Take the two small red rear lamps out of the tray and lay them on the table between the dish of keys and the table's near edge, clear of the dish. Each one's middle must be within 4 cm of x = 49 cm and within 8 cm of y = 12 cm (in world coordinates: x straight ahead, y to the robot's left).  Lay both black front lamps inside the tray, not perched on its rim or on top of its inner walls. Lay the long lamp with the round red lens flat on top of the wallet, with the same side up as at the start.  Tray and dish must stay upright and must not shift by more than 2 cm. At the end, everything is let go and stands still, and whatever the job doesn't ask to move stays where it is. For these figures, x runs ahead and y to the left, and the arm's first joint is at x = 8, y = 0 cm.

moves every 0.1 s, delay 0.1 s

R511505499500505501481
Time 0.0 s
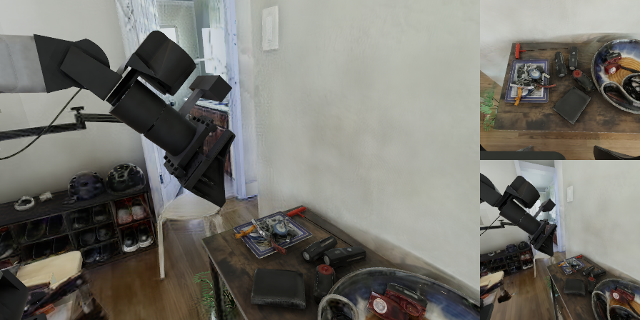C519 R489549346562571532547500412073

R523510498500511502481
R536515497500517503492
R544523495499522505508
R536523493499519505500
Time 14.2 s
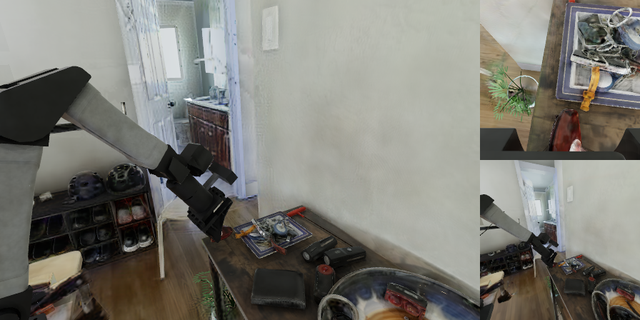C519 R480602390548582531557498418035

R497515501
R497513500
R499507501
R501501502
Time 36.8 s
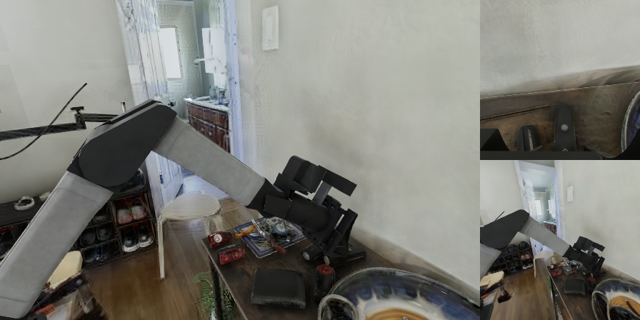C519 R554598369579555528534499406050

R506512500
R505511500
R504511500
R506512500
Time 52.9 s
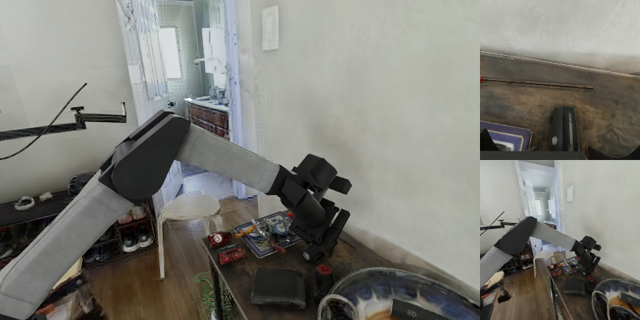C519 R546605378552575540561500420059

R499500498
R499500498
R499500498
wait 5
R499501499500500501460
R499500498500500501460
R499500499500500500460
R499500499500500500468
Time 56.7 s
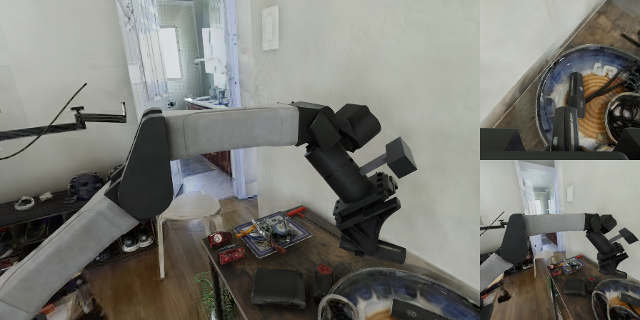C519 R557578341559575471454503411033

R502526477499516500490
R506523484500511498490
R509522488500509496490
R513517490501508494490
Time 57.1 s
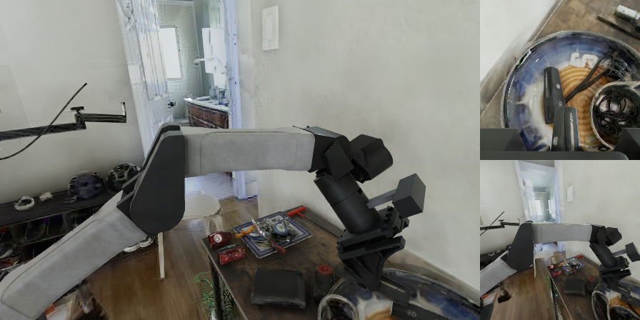C519 R556589334550578461441497419033

R516512491501507493490
R515513492501506494490
R513515493500505495490
R511516494500504496490
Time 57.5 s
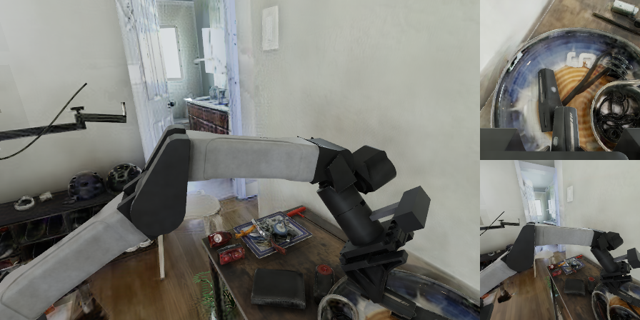C519 R558593332550577460438500422033

R509515494500503496490
R509513494500503496490
R510511495501503496490
R512506498501503495490
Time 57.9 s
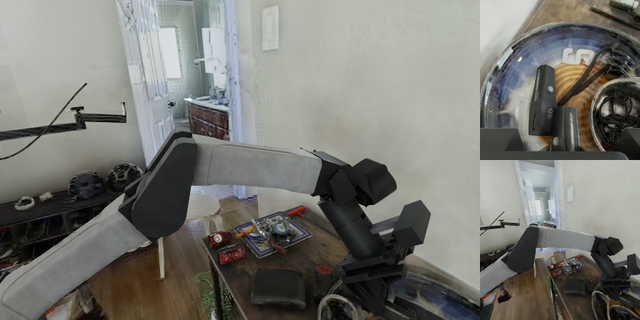C519 R558598330549576458436498423033

R513505499501502495490
R511505499501502496490
R510504499501502496490
R510502500502502496490
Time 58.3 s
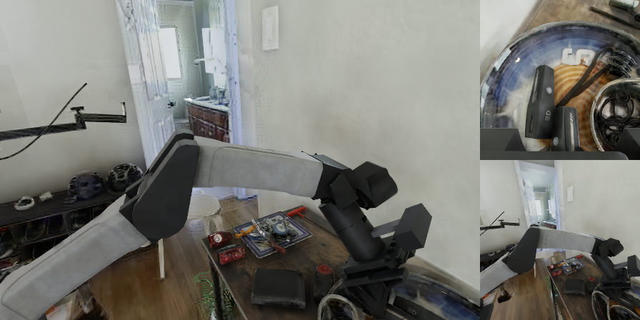C519 R558599330549576457436498423033

R510501500502502496490
R510501500502502496490
R509501500502501496490
R507497500501501497490
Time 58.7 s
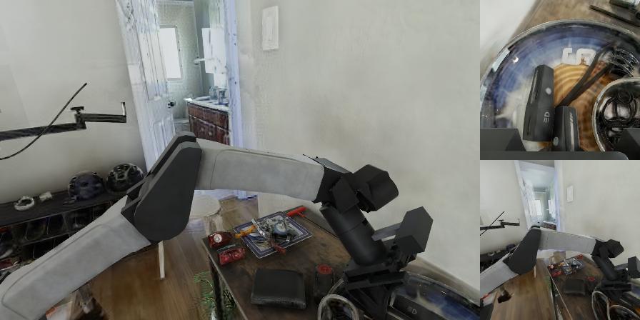C519 R559601330549576457435499424033

R506494501501501497490
R504494501
R503495500
R501497500
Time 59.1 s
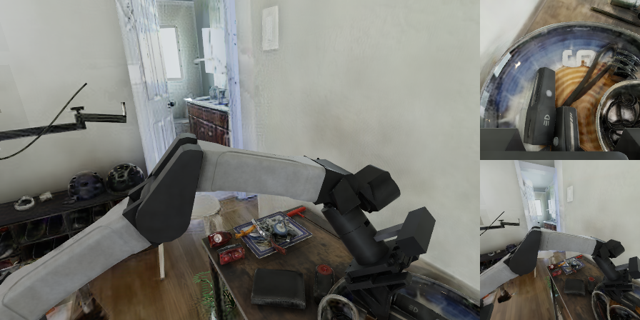C519 R560601330551575457434501425033

R500498500
hold
hold
hold
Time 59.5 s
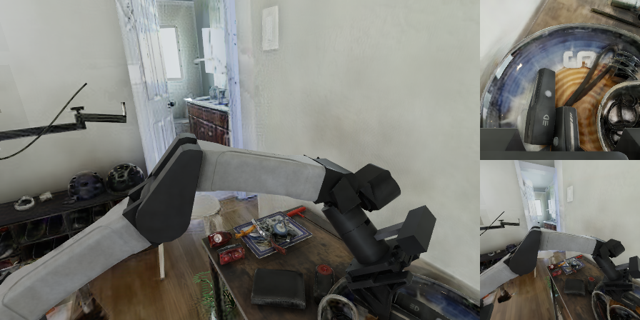C519 R561600330551575457434502425033

R499499499500500501515
R499499500500500501515
R499500500500500501514
R497503499
R494507498499500503500
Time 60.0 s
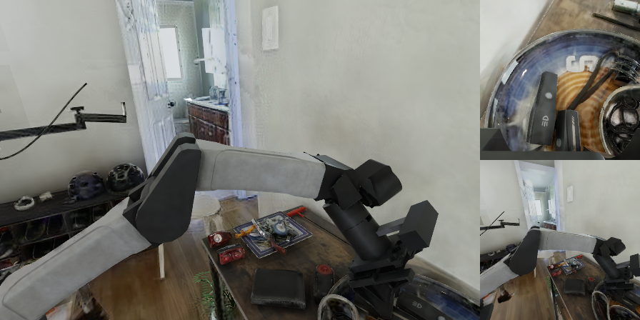C519 R562598330553574458434504425047

R494507498499499503500
R494507498499499503500
R494507498499499503500
R492490501499495503500
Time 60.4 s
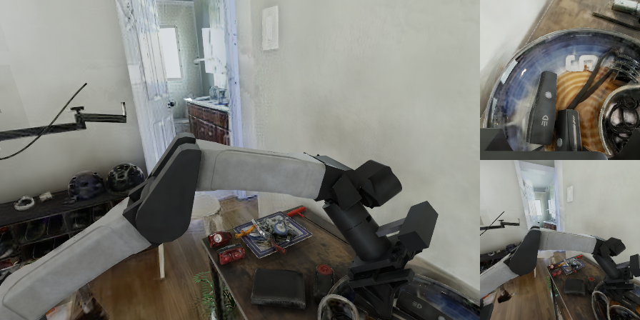C519 R562599330552574458434503425046

R490471505500489503500
R489460510500482504500
R489448515502476503500
R492443519503473501510
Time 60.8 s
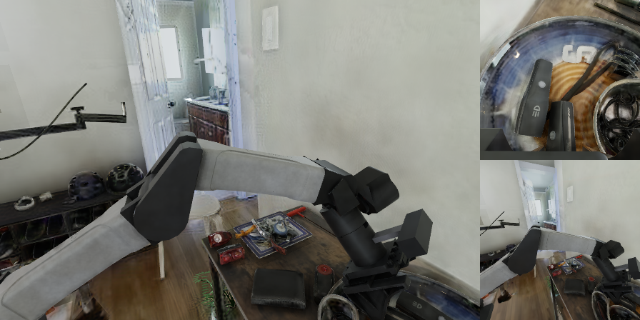C519 R558601330549577460440497420046

R493446520504471501510
R495456521504470501505
R494466521503469502500
R493473520502469502500
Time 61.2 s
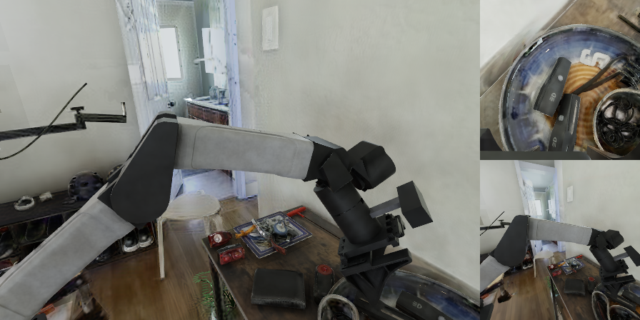C519 R555591334553581473460496408056

R494472520502469501500
R496470521502469500500
R497466521503469499500
R497465521502469499500
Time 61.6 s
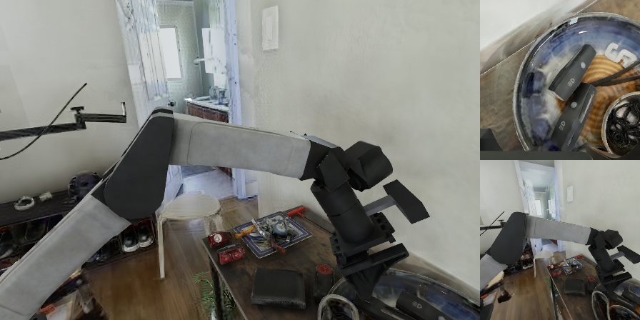C519 R551593337550585486485493401056

R495466521502469499500
R494466521501469499500
R493466521501468499500
R492465521501468499500
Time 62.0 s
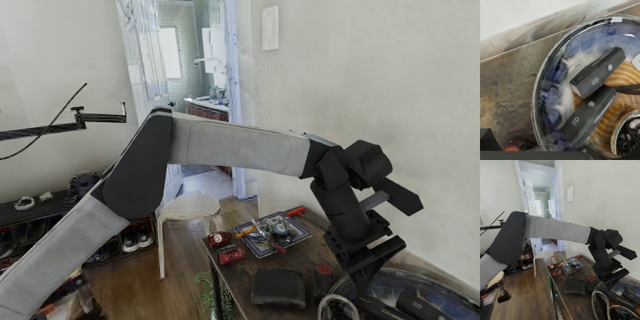C519 R550593341547588499510493401056

R493465521500468499500
R494465522500469499500
R493468522499469499500
R490477523499468500500
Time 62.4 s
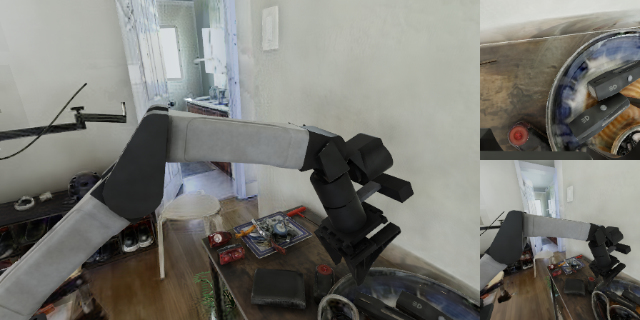C519 R548589343544589509534493406056

R486487524497468503500
R484492523497468504500
R487493522497468503500
R486499521496468504500
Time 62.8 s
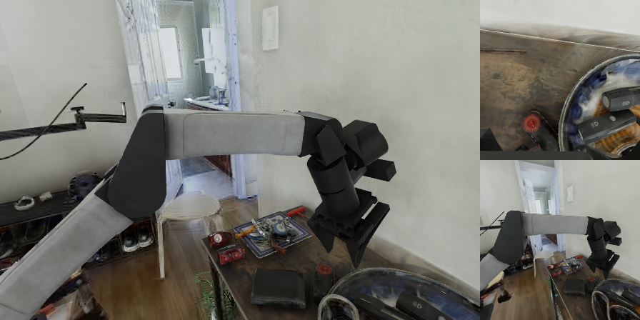C519 R546585347540590517557490419056

R485503519495469504500
R485505519495469504500
R484504519495469504500
R487503519495469503500
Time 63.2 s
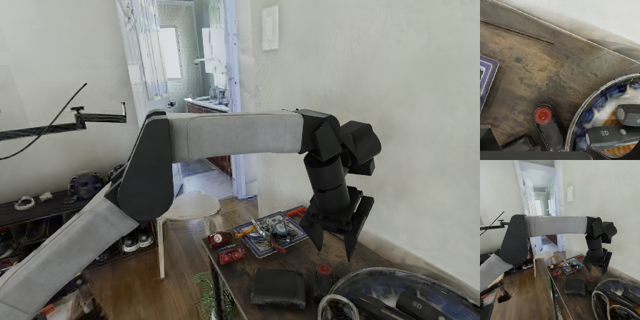C519 R543586351531593521576489436056

R488503518495469502500
R490502515497476501500
R492503512498481501500
R495505510499484501500
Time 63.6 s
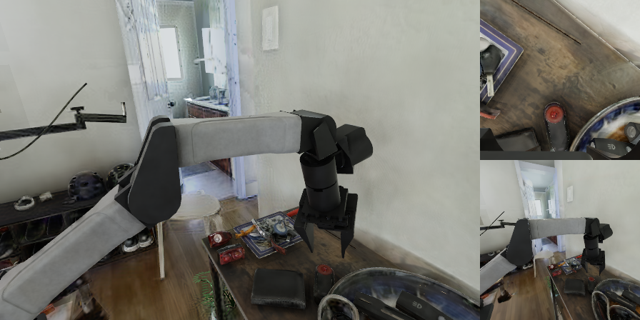C519 R541587353525594522589487456056

R495508509499485501500
R494511509499485502500
R494513510499485502500
R494512510499487502500
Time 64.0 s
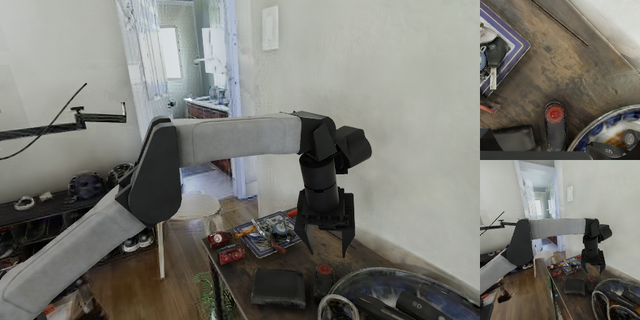C519 R541588353523595522593485465056

R493511510500490502500
R494509511501492502500
R495506511501493502500
R498501513502494500500
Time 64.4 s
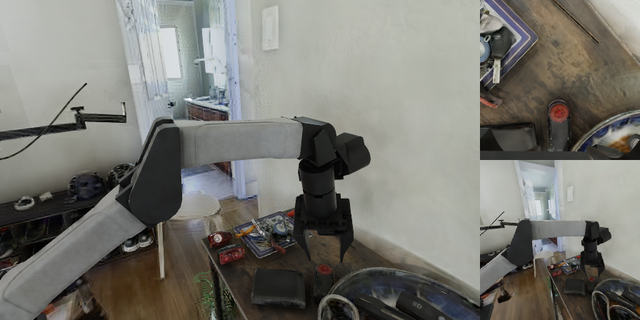C519 R540591353520596521595487470056

R498500513502494500500
R498499511502495500500
R500498508502497500500
R501498503
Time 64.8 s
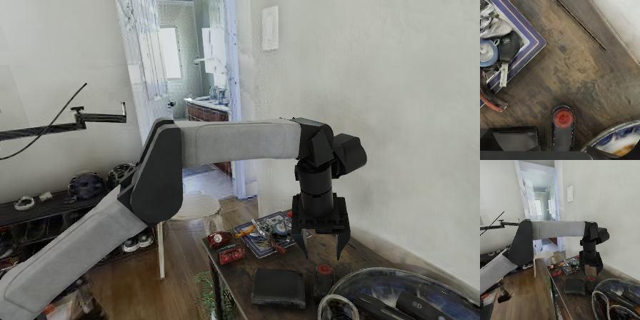C519 R539591356519595524596487475056

R501498499
R499499497
R499499497
R500499497
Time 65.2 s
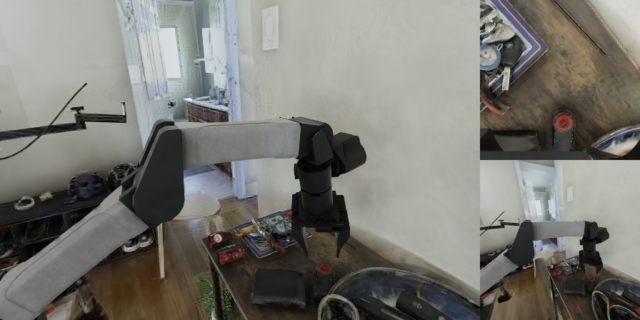C519 R539591357518595525596488476056

hold
hold
hold
R502509500501496499500
R504519499501491500500
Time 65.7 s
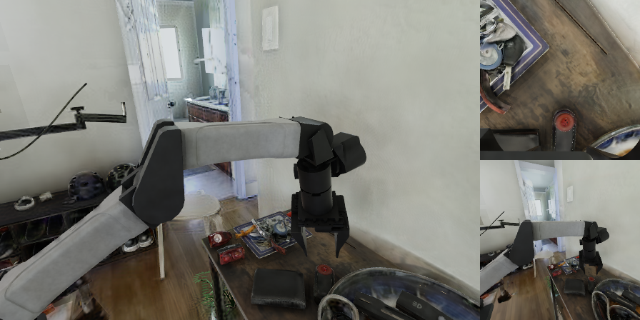C519 R539591357518595525596488476056

R504519500501491500500
R507520501502493498500
R508523501502496498500
R507525500501497499500
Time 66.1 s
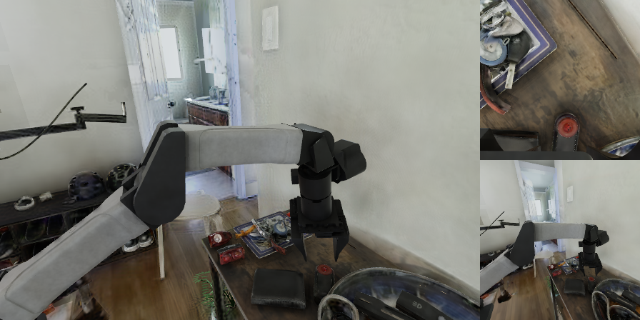C519 R539596357515595526598489483056

R508517500
R509516500
R508517500
R507518500
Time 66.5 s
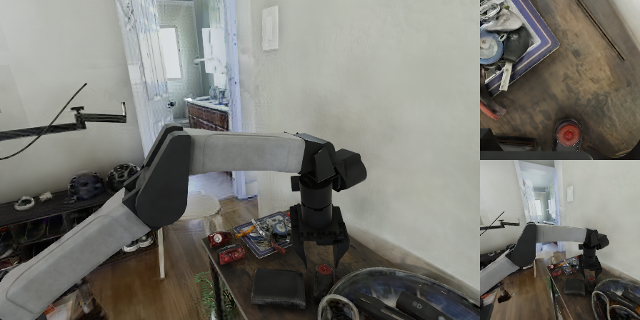C519 R539599358514595527598489486056

R506519500
R505519500
R504519500
R503518499
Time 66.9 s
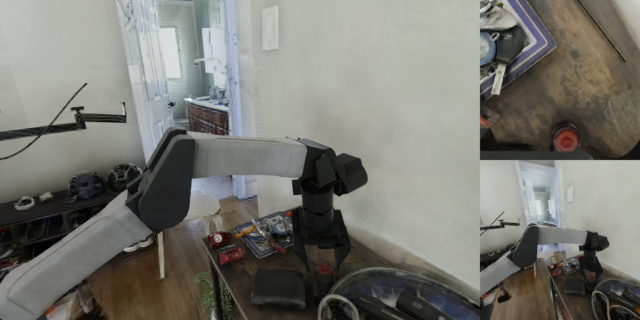C519 R541602358515595527598489486056

R503515499
R503513499
R503511499
R503510499
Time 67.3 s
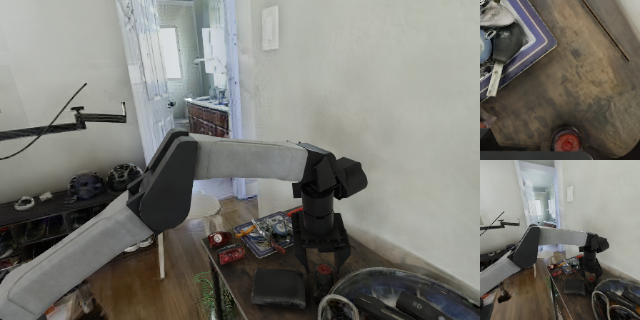C519 R541604358515595527598489486056

R503508499
R502508499
R501506498
R501503499
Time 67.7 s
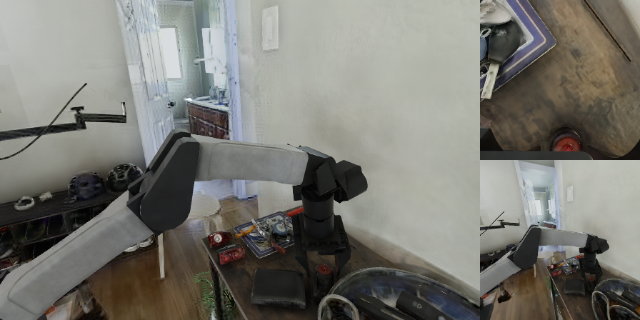C519 R541605358515595528598488486056

hold
hold
hold
hold
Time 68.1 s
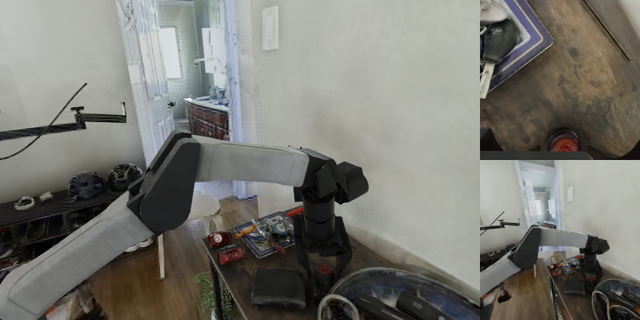C519 R542606358516595528598488485056

hold
R499500500500500500460
R499500500500500500460
R499499500500500500460
R500499499500500500463
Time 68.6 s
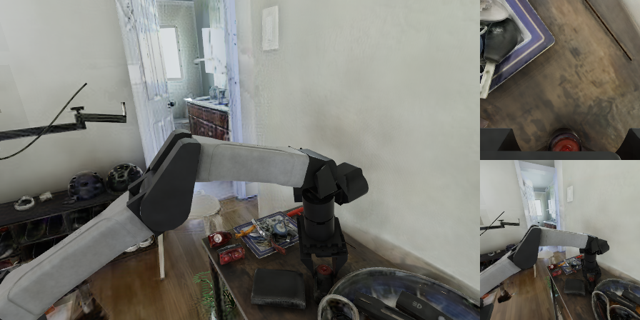C519 R541606358515595528598488485038

R500499500500500500463
R500499500500500500463
R494483505
R489467511500498500490
R482447518500496500490
R476426522501496500490
R482429522501496498490
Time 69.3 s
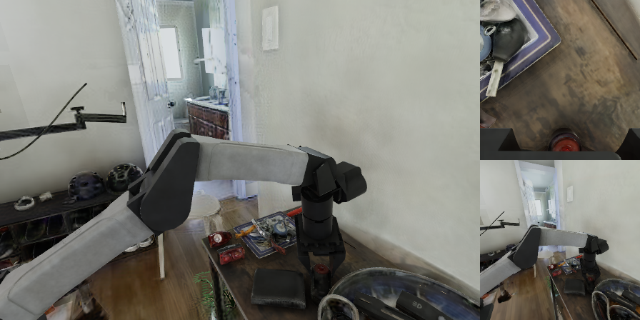C519 R539604359512595527599491487038

R478427519502491497490
R469431511502487499490
R463439502501481500490
R464444497501477499490
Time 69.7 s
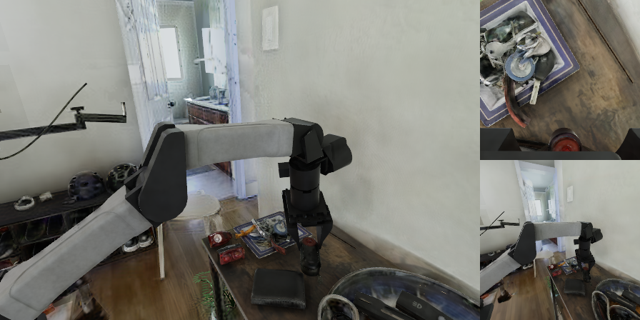C519 R533592365509595529600491496038

R466455495502475498490
R470466496502473498490
R472475495502472498490
R476478494502472497490
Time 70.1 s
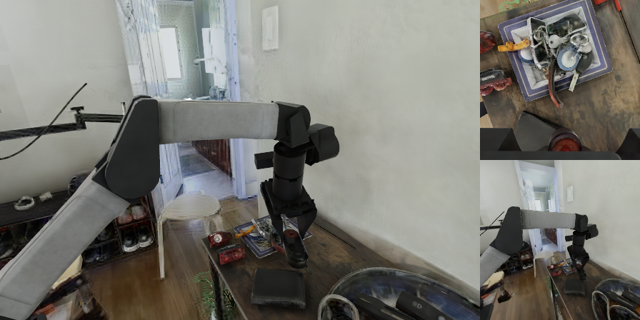C519 R523586362499596530598495519038

R477479492503472496490
R480479493503472495490
R483481494504471494490
R487485493504472493490
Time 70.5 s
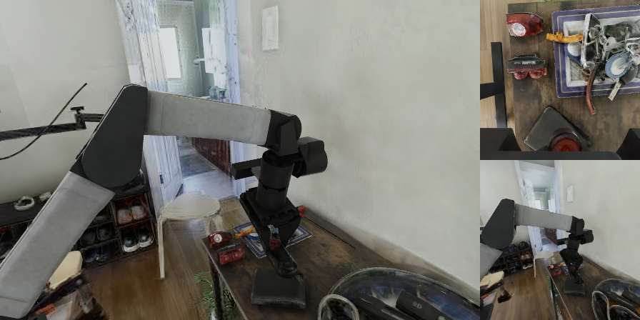C519 R514589359486595527589500545038

R492495493504475493490
R500500495504479492490
R507501499504483491490
R511496502504486491490
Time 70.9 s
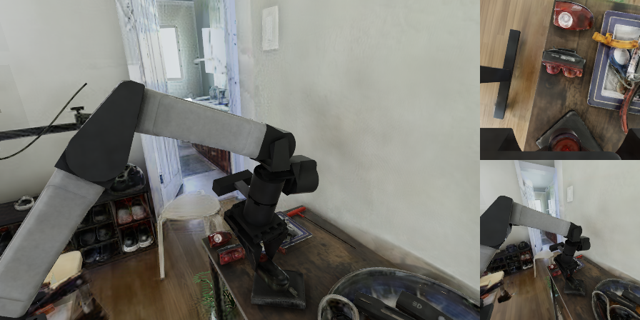C519 R507595355477594524577502564038

R514494504504491491490
R514493503503494491490
R512496502502496493490
R511496501501498494490
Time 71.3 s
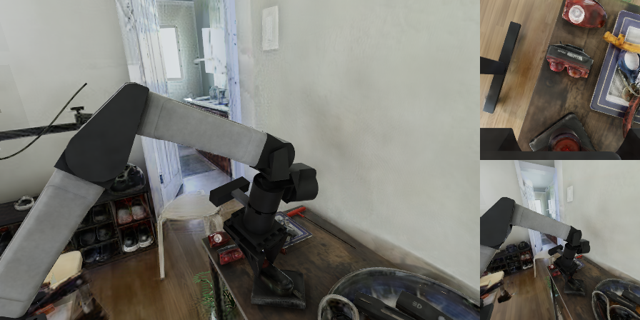C519 R508598355478595524570498571038

R512495501501498494490
R511498500501499495490
R509501499500499496490
R508501499500499497490
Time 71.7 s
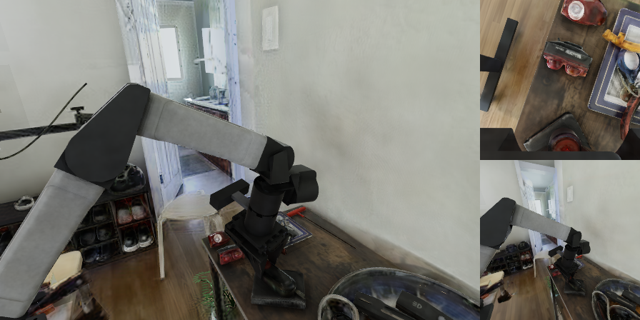C519 R510599356480595525569495572038

R507499499
R507498499
R506498499
R505498499
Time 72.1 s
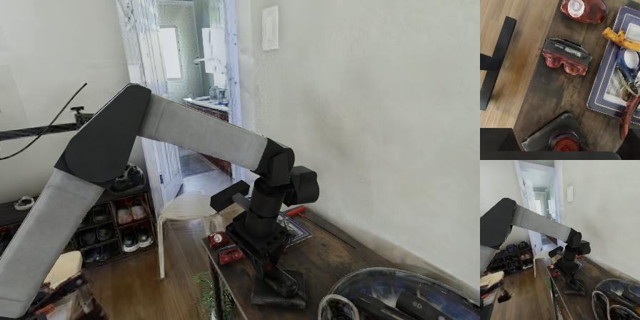C519 R510600356481595526568494573038

R505497499
R505497499
R505497499
R505497499
R505497500
R505497500
R504497500
R502498500
hold
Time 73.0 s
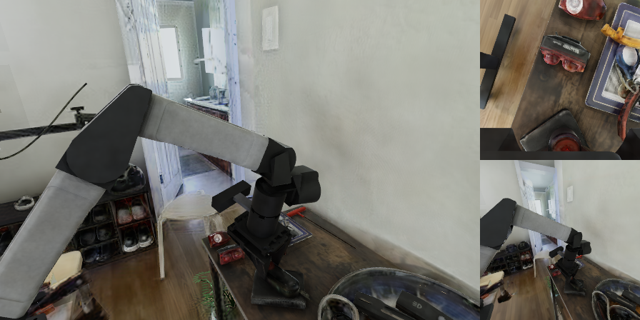C519 R511599355482595525568494573038

hold
hold
R500499500500500500520
R500499500500501500520
R500499500500500500519
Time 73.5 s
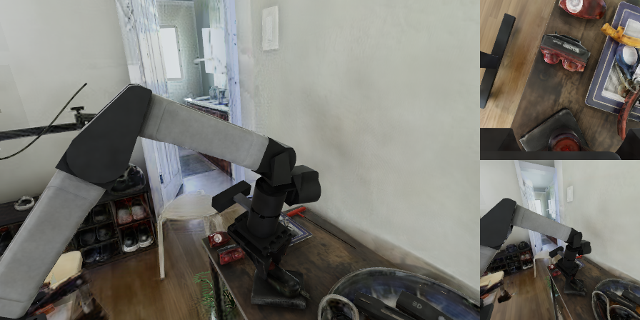C519 R512599355482595525568494573046

hold
hold
hold
hold
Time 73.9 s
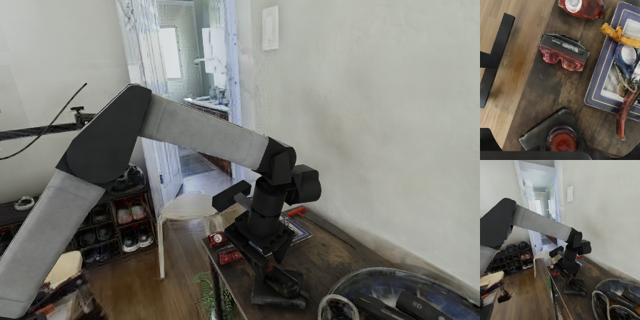C519 R512599355482595525568493573057

hold
R497483500
R496466499
R496445497
R494430493
R492422487499500502518
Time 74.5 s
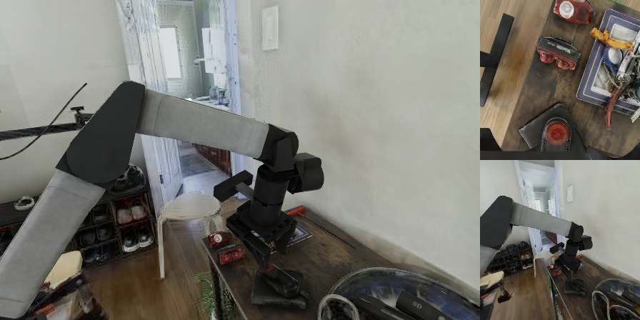C519 R514591356484595526568492573057

R488423482500502498518
R483447483500501500508
R479471486
R483484492498499503500
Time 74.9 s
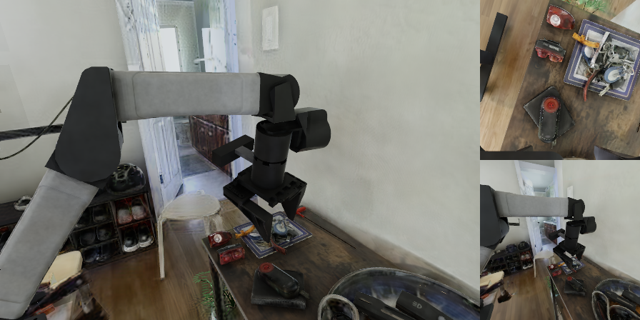C519 R516572353489595528569488571074

R488489496
R491489498
R491489498
R493489499
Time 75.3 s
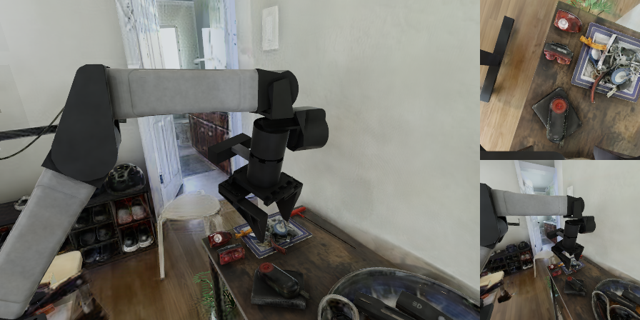C519 R513572352486596526570490571074

R495490499
R496493500
R497499499
R497503499
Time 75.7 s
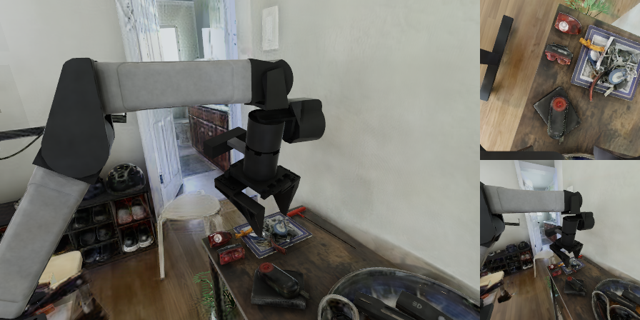C519 R513568352488596527569488571074

R498504499
R498504499
R498504499
R498504499
R498503500
R498502500
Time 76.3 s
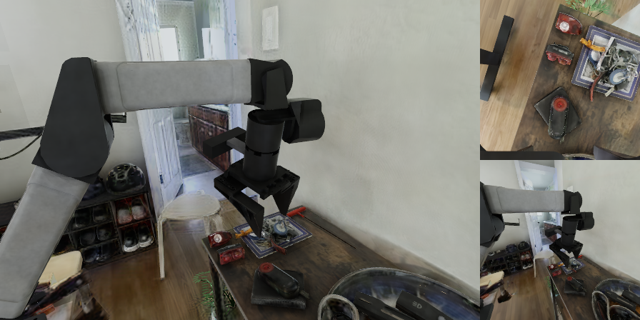C519 R512568351488596527569489572074

R499502500
R499502499
hold
hold
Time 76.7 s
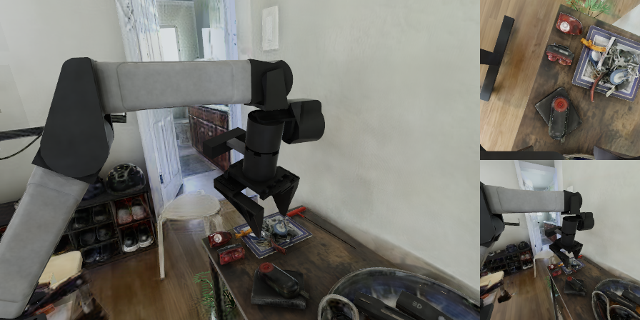C519 R512569351488596527569489572074

hold
hold
hold
hold
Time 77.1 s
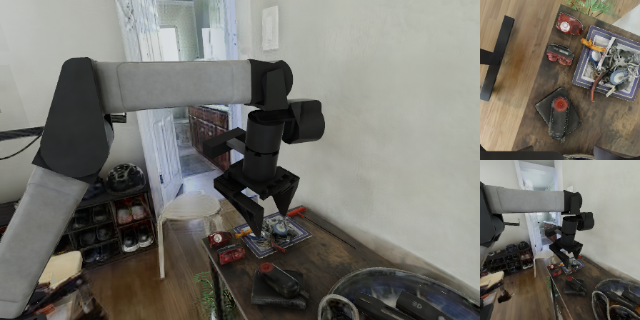C519 R512569351488596526569489572074

hold
hold
hold
hold
